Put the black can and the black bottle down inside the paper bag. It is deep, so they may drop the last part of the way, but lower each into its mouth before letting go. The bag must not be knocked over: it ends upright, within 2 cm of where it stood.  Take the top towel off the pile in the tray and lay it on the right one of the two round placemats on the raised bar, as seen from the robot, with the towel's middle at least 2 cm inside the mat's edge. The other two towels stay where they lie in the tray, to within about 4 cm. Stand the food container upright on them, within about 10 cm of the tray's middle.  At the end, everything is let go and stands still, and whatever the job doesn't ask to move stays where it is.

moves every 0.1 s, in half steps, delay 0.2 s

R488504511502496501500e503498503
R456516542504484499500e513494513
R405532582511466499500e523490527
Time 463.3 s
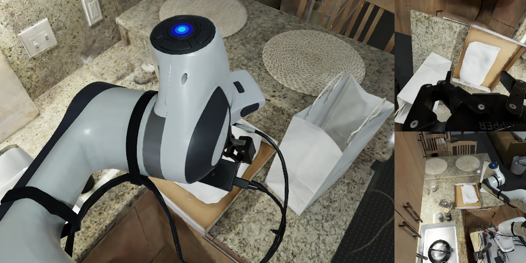C553 R510635338516597518408508538089e467571211

R341552622516446501500e533484547
R280572642522432503500e537482565
R328558605515448505500e529486554
R298564595517442506500e525486563
R264564582522436509500e521488570
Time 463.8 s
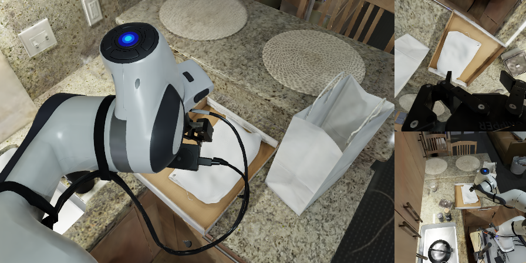C553 R487642354510595529401506514089e471569216

R212570569525426513500e516492579
R280556541518446510500e507494561
R285554519518448510500e501498561
R302544506518450510500e496500558
R310540494519454513500e493500553
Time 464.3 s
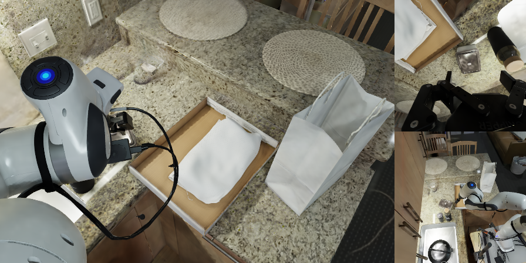C553 R438655366491591541404502474089e474567228

R352532489514464509500e493502540
R416518493508478507500e496502526
R470506503505490504500
R495496509506496502500
R501492509
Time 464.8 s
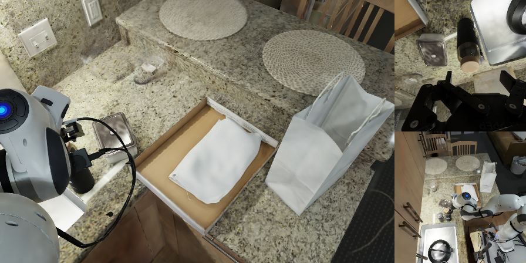C553 R412661363478587543411500455089e473567235

R502494507
R502494507
R503496505
R503498503
hold
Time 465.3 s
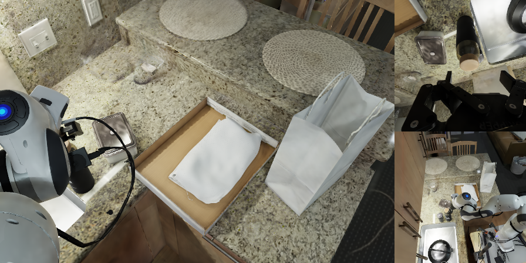C553 R412660364477586545411500454089e473567236

hold
hold
hold
hold
R496526513500500500480
R492548525500500500480
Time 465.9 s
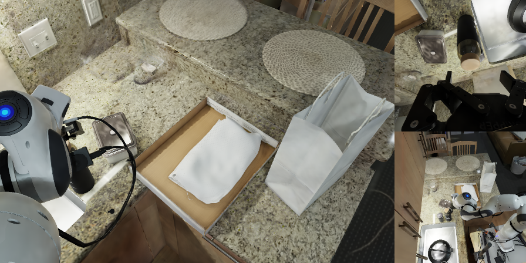C553 R412660365477586545411500454089e473567236

R490556530498500499484
R486562535498500499493
R484556535
R482544534
R481534532
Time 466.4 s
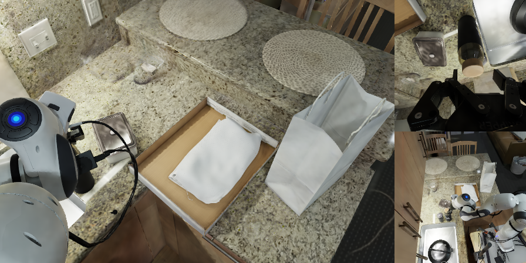C553 R412669368476586545412500453069e473568243

R482524528
R483520526
R484516522
R485516520
R485516520
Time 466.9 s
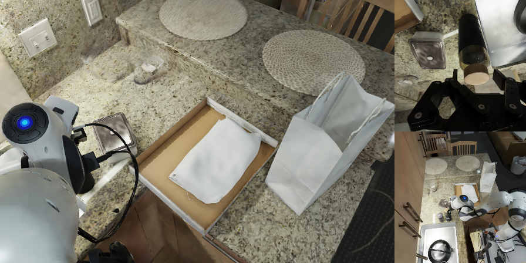C553 R411674371476586545412500453069e472569250

R487518521
R487514519
R491510516
R491504514
R494500513
